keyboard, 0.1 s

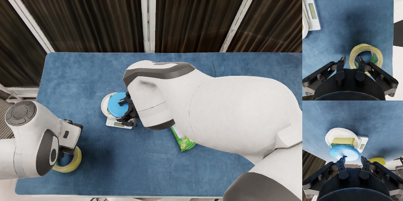R -111 774 290, -70 71 10, -9 6 -99, 55. L -299 811 175, -1 100 0, -24 -1 -97, 42. Camera 848, 0 92 39, 100 0 0

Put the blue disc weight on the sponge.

R> f1 x1
